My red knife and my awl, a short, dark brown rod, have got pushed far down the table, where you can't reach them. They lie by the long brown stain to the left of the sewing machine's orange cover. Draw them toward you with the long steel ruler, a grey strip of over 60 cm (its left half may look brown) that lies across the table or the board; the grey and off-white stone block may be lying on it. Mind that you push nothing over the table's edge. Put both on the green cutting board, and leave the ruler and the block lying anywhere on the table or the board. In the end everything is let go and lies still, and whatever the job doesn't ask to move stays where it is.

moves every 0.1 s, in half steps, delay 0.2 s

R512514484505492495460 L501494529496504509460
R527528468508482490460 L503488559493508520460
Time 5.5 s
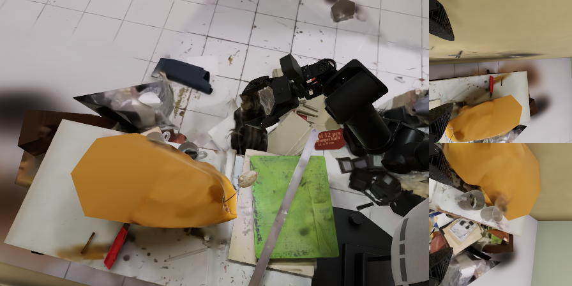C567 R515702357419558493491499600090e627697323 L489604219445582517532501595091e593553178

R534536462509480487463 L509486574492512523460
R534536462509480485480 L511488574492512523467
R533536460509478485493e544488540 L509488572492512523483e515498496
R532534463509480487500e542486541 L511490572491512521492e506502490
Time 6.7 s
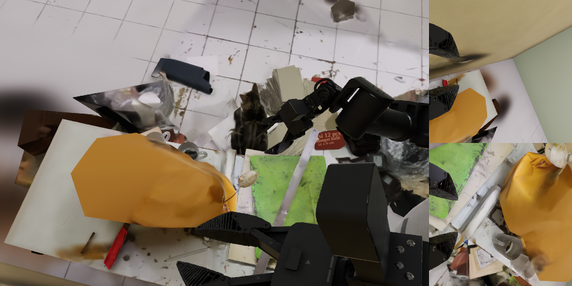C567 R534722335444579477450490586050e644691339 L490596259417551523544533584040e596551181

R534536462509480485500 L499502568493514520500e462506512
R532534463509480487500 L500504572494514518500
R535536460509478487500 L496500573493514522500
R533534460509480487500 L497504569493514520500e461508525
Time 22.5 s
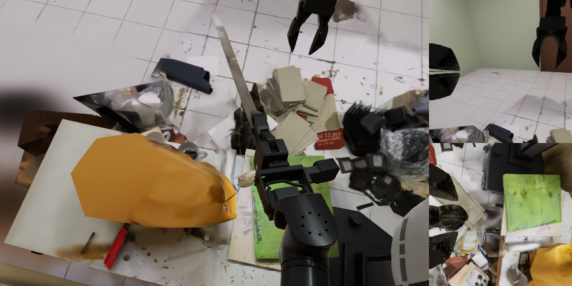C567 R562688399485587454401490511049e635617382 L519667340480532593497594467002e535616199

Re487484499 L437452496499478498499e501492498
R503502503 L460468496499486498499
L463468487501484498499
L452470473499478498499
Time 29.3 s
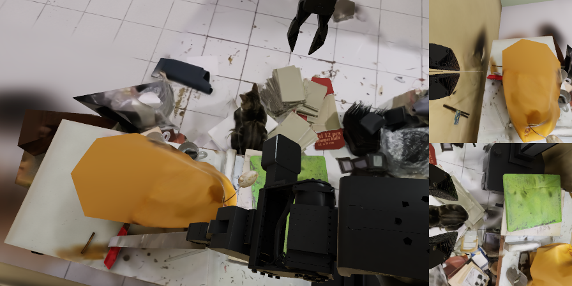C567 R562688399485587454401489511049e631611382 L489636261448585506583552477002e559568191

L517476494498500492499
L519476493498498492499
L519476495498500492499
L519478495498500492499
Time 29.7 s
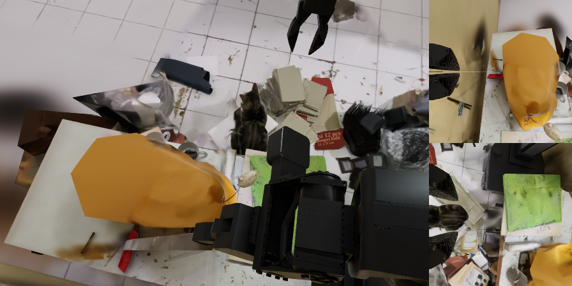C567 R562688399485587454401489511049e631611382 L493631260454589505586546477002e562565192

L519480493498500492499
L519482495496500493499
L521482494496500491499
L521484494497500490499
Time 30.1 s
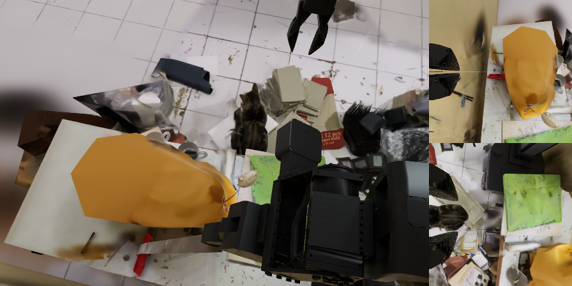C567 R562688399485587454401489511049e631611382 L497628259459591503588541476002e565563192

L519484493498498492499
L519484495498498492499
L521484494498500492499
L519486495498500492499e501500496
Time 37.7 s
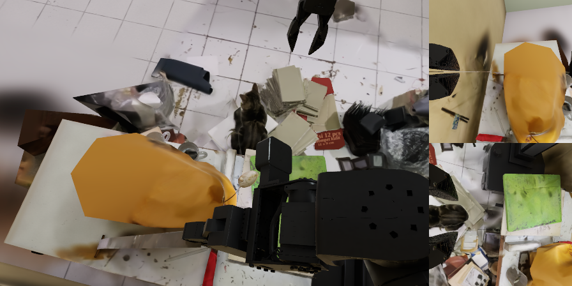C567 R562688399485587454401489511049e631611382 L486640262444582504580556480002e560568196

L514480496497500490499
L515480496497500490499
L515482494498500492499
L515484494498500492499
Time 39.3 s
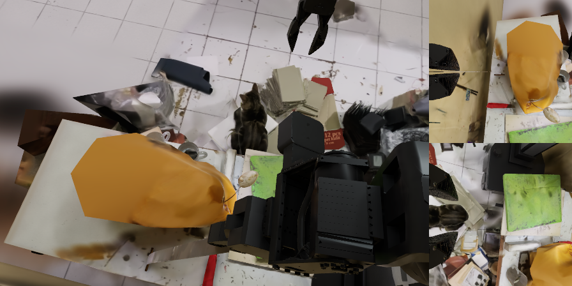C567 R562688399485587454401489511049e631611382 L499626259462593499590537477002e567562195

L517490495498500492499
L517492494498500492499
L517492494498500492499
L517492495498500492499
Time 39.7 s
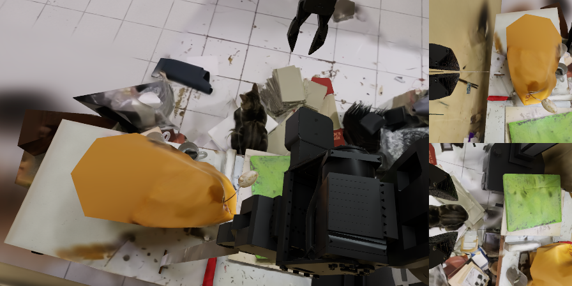C567 R562688399485587454401489511049e631611382 L503624258467595498592531477002e569561195

L519494495498500494499e495502495
L519494495498500494499e494504493
L524496498500500492499
L524496496498500492499
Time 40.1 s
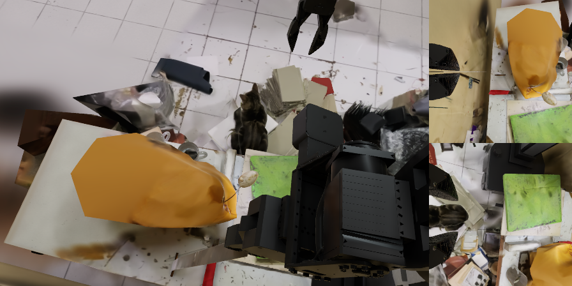C567 R562688399485587454401489511049e631611382 L507622257471596497593527477002e570560194

L519496495498500494499
L514498496
L506488498
L498476499
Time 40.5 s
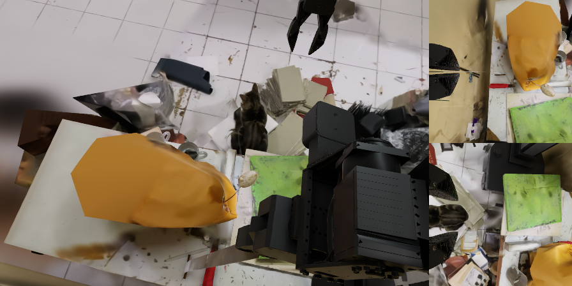C567 R562688399485587454401489511049e631611382 L510621256474597497594524476002e570560194

L492460500e503498503
L494452500e505498505
L497472505
L499494502
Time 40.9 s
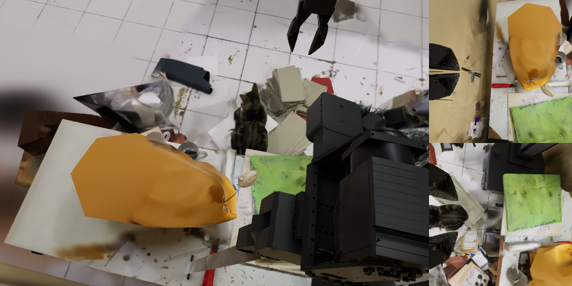C567 R562688399485587454401489511049e631611382 L509613256474597497594524476002e571559194

hold
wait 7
L476518504507496511499
L452536506511492520499
L455538503510492516499
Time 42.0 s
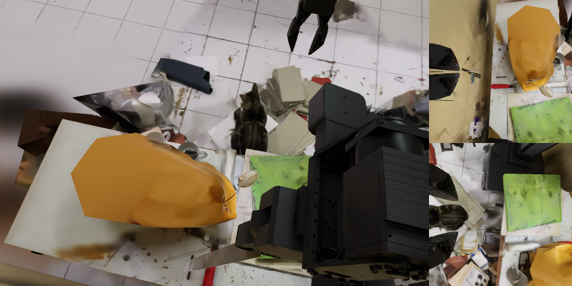C567 R562688399485587454401489511049e631611382 L507614257470595498593529478002e570560194

L456540505510494516499
L448540507513494519499
L456540507512494515499
L459542509512494515499
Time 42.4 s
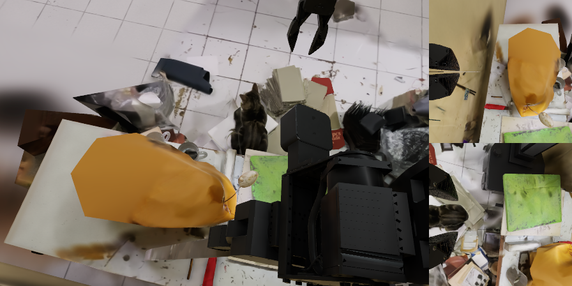C567 R562688399485587454401489511049e631611382 L495622258456590504589544486002e563565192

L455546510511492518499e466532497
L457548509510492516499e471530499
L459546509509492518499
L464554512509494518499
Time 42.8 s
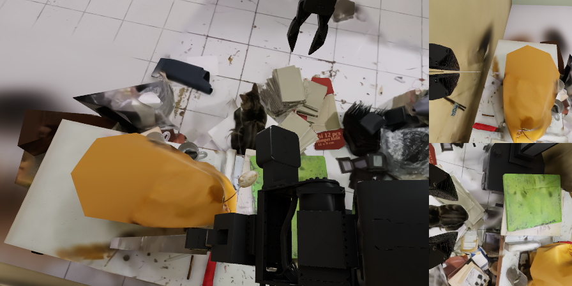C567 R562688399485587454401489511049e631611382 L484632260443582508582558496002e554574191

L469564514508494514499e466542505
L482542511506496507499e493508506
L479536506503496512499
L471544510503494518499
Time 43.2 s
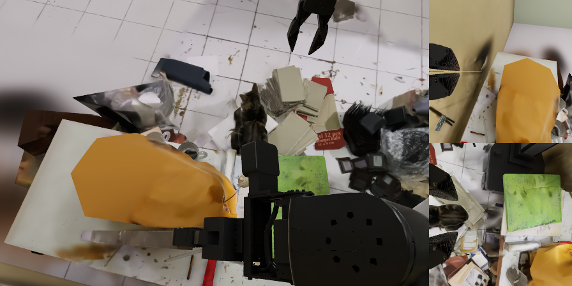C567 R562688399485587454401489511049e631611382 L479643262434575509575566502002e548581192

L478570512502494514499e480528520
L488546509502498508499e500500515
L479540499499498511499
L471546501500498516499
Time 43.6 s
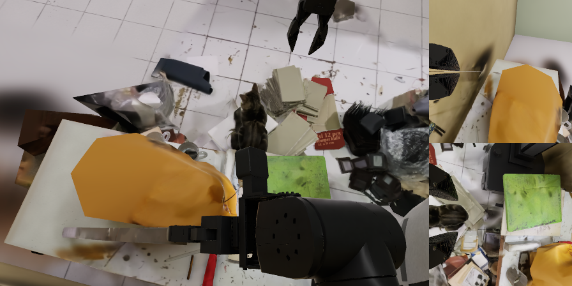C567 R562688399485587454401489511049e631611382 L475653265427568509569573505002e544586195

L476572504500498515499
L488550501498500509499
L487548499496502509499e490522509
L475552500498504515499e485532506
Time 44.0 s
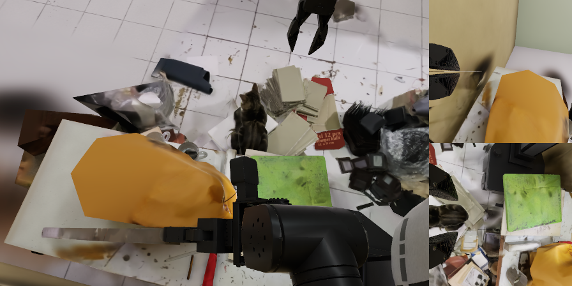C567 R562688399485587454401489511049e631611382 L470663265421561508561579505002e542592197

L474572494496504516499
L486548493496502509499
L485546491494506510499
L475550492494510516499
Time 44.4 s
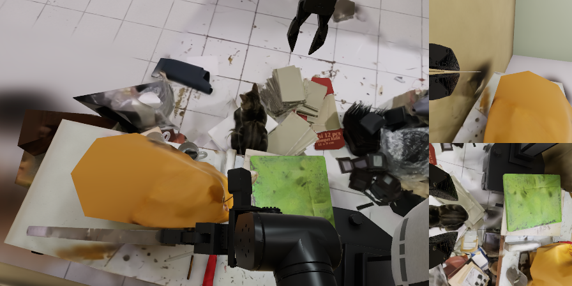C567 R562688399485587454401489511049e631611382 L466674265416553510553585502002e539599198

L475574484491508515499
L486550485494504508499
L484544486494506510499
L472546489494512516499e489548490
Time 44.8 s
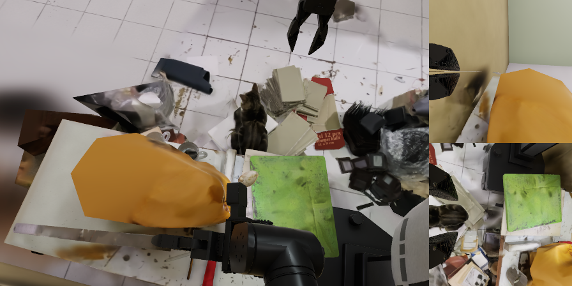C567 R562688399485587454401489511049e631611382 L462684263412547511547588496002e536606197

L473570476489512515499e489560490
L486550479494506508499
L483544482492506508499
L471548485492510517499
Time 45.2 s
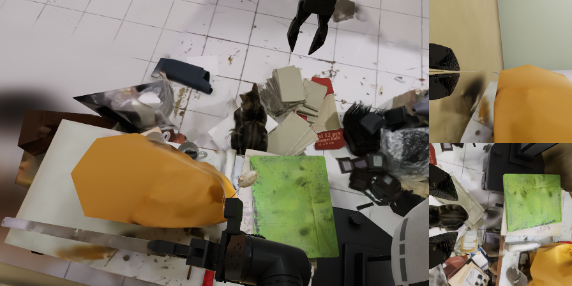C567 R562688399485587454401489511049e631611382 L458694261409539517537592488002e535615197

L473568476489512515499
L485548481492506508499
L481542484496504507499e498546494
L475548492499508513499e501560496
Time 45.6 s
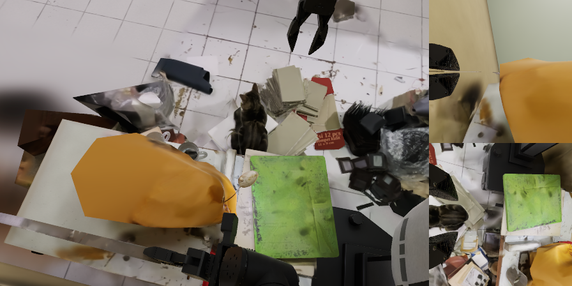C567 R562688399485587454401489511049e631611382 L453704259407530522526594480002e534624197

L478568479498504509499
L476570479502502508499
L475564490506502507499
L480558489505500505499
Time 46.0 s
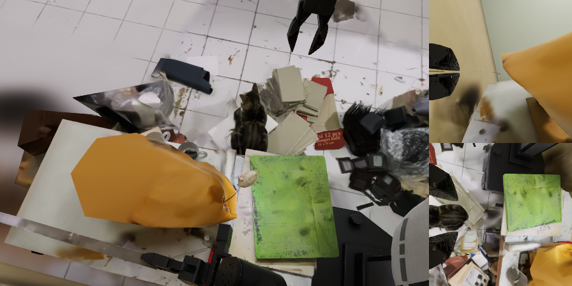C567 R562688399485587454401489511049e631611382 L449715257407525526520596480002e535634197

L481558491509498504499
L478562495511498503499
L482554494509498502499
L482554494511496503499e530572511
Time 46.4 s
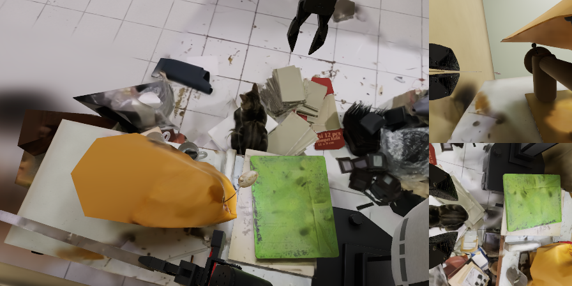C567 R562688399485587454401489511049e631611382 L445728256406521527518597486002e538647200

L476558496513496503499e540586520
L483558490513496501499
L492546492502498493514
L495544495496498486507
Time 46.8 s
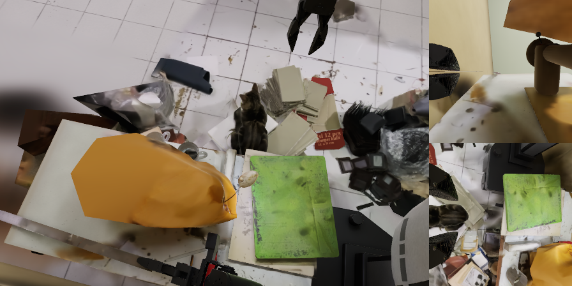C567 R562688399485587454401489511049e631611382 L441740255406518528517598495002e544660203

L498542499495498483509
L501544498494500479505
L498538499494500477512
L495530497491500475510
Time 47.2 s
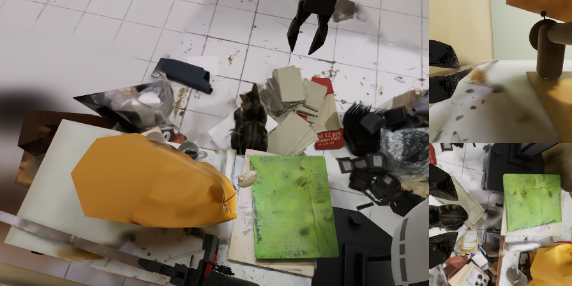C567 R562688399485587454401489511049e631611382 L441750255409532527531595492011e546664206

L504520499491500473519
L510512497490500471515
L520504491490500471516e473458470
L527498485490498471510e474456463
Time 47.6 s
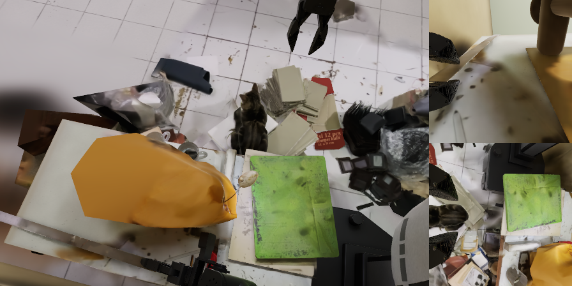C567 R562688399485587454401489511049e631611382 L443757255418552524550585486030e544659205

L536494486494496469505
L537488492494500470500
L519488495495500483500
L508482483491502480500
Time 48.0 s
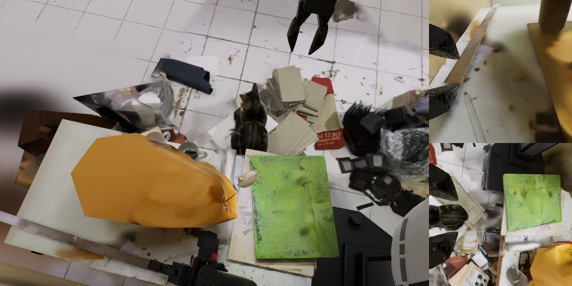C567 R562688399485587454401489511049e631611382 L452757253432571520568571481039e539650201

L512478476486506469500
L499458473486508471500
L497458472486510471500
L495476481492504484500
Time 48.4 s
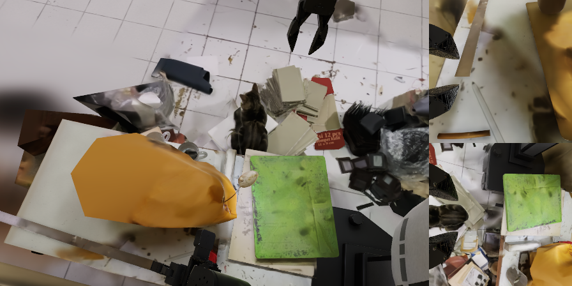C567 R562688399485587454401489511049e631611382 L456753249453587516582550471039e536641199

L487486491
hold
hold
hold
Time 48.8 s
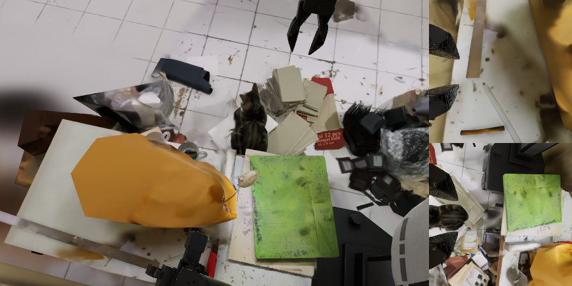C567 R562688399485587454401489511049e631611382 L455751248456589514583546469039e535638199

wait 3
L518512499502500483500
L539524500504498468500
L539522498505494465500
L542518501505492464500
L541504500503490466489
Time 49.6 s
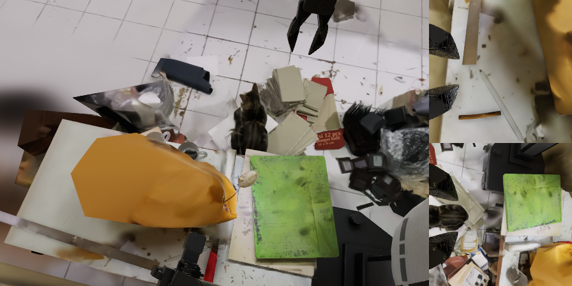C567 R562688399485587454401489511049e631611382 L462755247474595515591530471039e536640200

L537494499503490472489
L525490500503492481491
L536478497500488477500
L552466493499484471500
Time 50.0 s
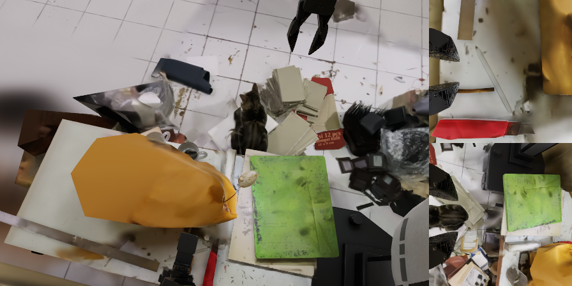C567 R562688399485587454401489511049e631611382 L472755246496599515598507479029e536641202

L526472497500490484500
L499488498
hold
hold
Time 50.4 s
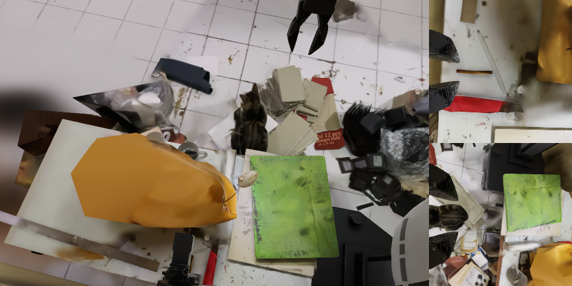C567 R562688399485587454401489511049e631611382 L477751245505599514599497485029e536639202

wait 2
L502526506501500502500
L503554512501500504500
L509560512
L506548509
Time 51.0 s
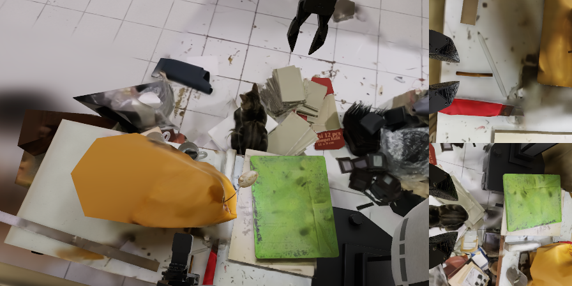C567 R562688399485587454401489511049e631611382 L477756246504599515599499485029e537642203

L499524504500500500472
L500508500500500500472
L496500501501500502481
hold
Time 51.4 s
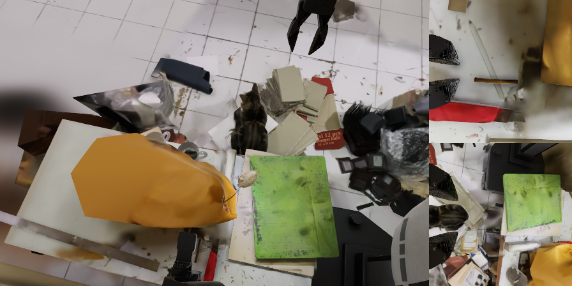C567 R562688399485587454401489511049e631611382 L478763248504599515599498485001e539649207

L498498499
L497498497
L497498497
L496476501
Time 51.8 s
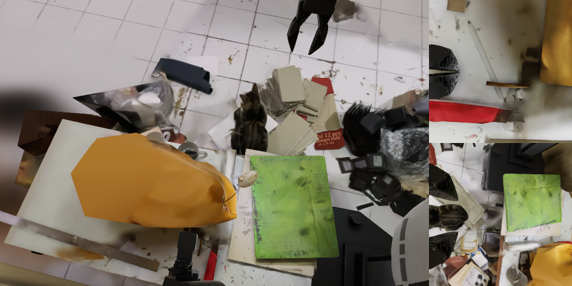C567 R562688399485587454401489511049e631611382 L478763248504599515599499485000e539648207

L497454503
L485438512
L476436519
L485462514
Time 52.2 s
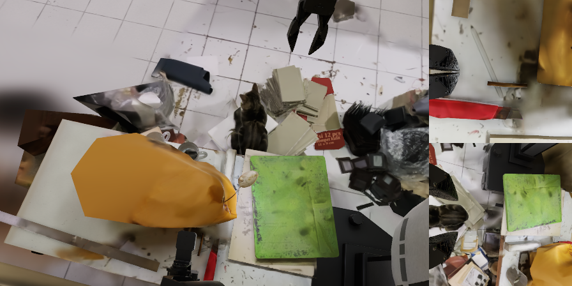C567 R562688399485587454401489511049e631611382 L476754248504599515599499485000e537643205

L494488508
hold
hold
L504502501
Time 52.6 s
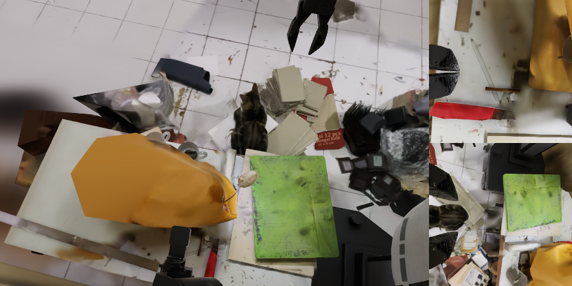C567 R562688399485587454401489511049e631611382 L474750250503599515599499485000e537640206

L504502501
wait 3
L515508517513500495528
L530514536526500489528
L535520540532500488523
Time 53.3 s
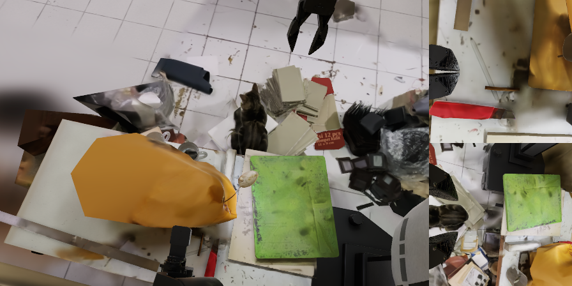C567 R562688399485587454401489511049e631611382 L476751252505598519599498485004e537642204

L536520542532500489509
L532528537529498490500
L529534534525498491500
L521540524513500495500
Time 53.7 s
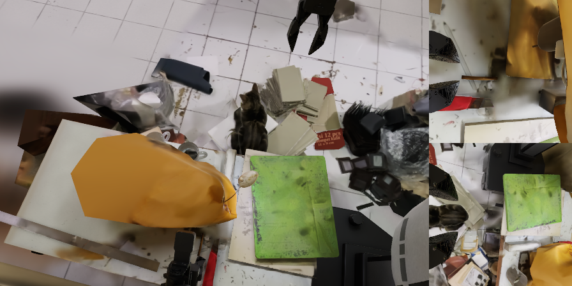C567 R562688399485587454401489511049e631611382 L483755260512591540598494484027e538648201

L510542514
L503524512500500500473
L502510506500498500473
L499498502500500500481
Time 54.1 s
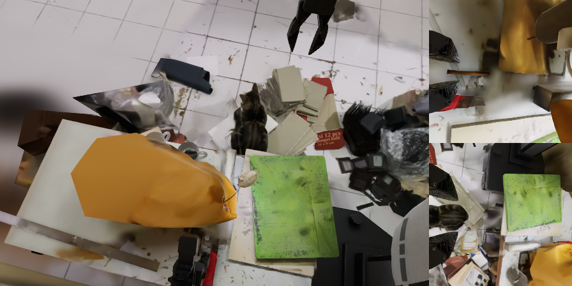C567 R562688399485587454401489511049e631611382 L486762264514588545598493483014e542656204

L498498501500500500493
L501500502500500500493
L501500502500500500493
L500480500
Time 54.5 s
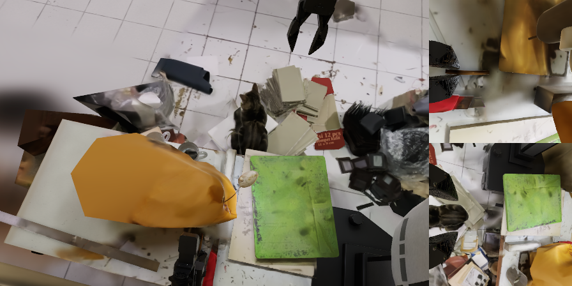C567 R562688399485587454401489511049e631611382 L485762264514588545598493484008e541655204

L497460497
L478446487
L466448482
L476472488
L488490495
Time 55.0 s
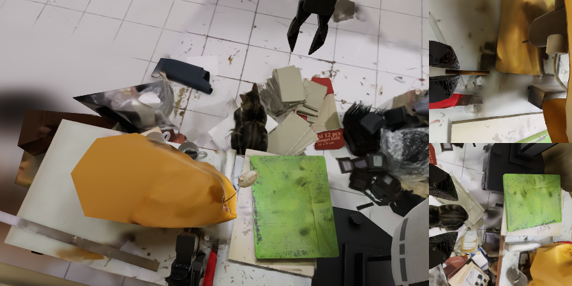C567 R562688399485587454401489511049e631611382 L483754262515588544598492483008e539650201

hold
hold
L497498497
L497498497
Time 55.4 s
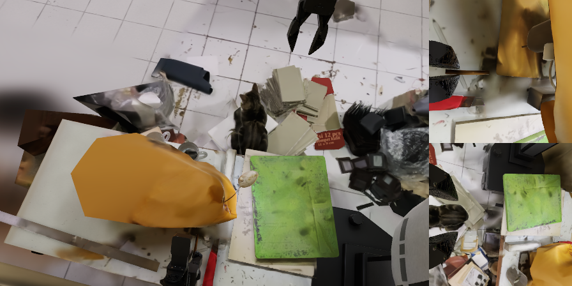C567 R562688399485587454401489511049e631611382 L482753262514588544598492483008e538649200

hold
hold
hold
L523498502500516500493
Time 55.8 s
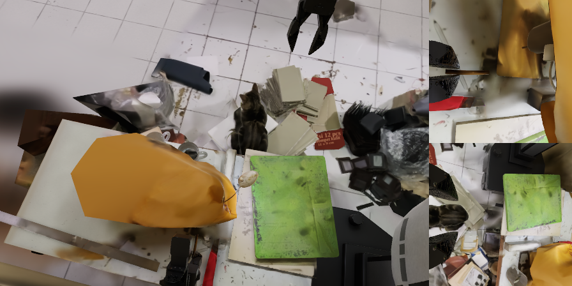C567 R562688399485587454401489511049e631611382 L482752262514588545598493484008e538648200

L549496506500534500493
L562496507500540500493
L559496505500540500493
L559496505500540500493
L559496505500538500493
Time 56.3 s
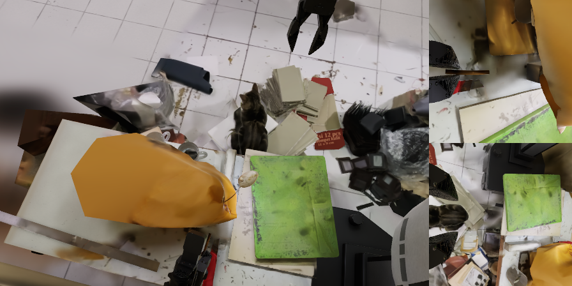C567 R562688399485587454401489511049e631611382 L493751263525588540591493458008e538647199

L562496507499540498493
L559496505499540498493
L560496509500540500493
L562496509500540500493
